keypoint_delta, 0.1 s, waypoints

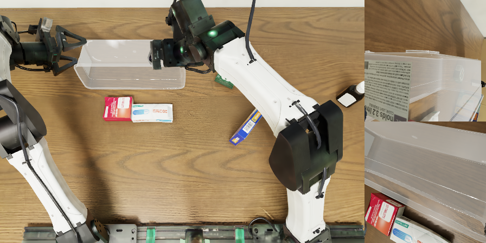R -39 617 392, -50 80 33, 86 40 31, 92. L -300 665 442, 76 52 39, 52 -85 12, 94. Camera 787, 0 95 33, 100 0 0

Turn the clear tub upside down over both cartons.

R535469521494482522492499501 L500501499502494501499502500
